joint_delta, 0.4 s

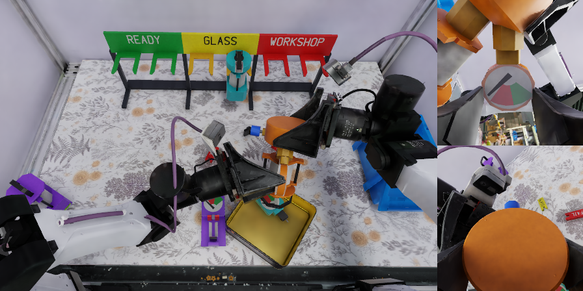R joints 4 78 52 9 -70 19, 306 -118 263, 25 96 -10, 78 -26 -57, 87. L joints -52 95 38 67 21 -88, 206 -97 251, 30 -94 16, -15 12 98, 56. Camera 14 7 708, 50 0 -87, 1 -100 1

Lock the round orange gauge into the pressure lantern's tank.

R500498495500503503460 L500499499494500500459
